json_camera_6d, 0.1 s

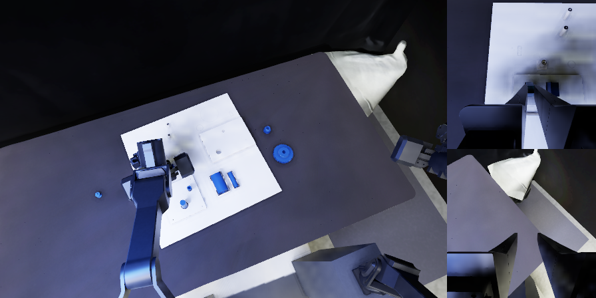R 487 14 656, 19 -19 96, 94 31 -13, 28. L -187 67 786, -21 -8 97, 90 -40 16, 7. Camera 799, 0 -39 -92
{"right": {"position": [0.487, 0.014, 0.656], "rotation": [0.277, -0.932, -0.234, 0.942, 0.312, -0.128], "gripper": 0.028}, "left": {"position": [-0.187, 0.067, 0.786], "rotation": [-0.374, -0.914, -0.158, 0.903, -0.397, 0.164], "gripper": 0.007}}

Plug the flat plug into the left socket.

{"right": {"position": [0.487, 0.014, 0.656], "rotation": [0.277, -0.932, -0.235, 0.941, 0.312, -0.127], "gripper": 0.028}, "left": {"position": [-0.186, 0.069, 0.788], "rotation": [-0.370, -0.916, -0.154, 0.906, -0.393, 0.159], "gripper": 0.002}}
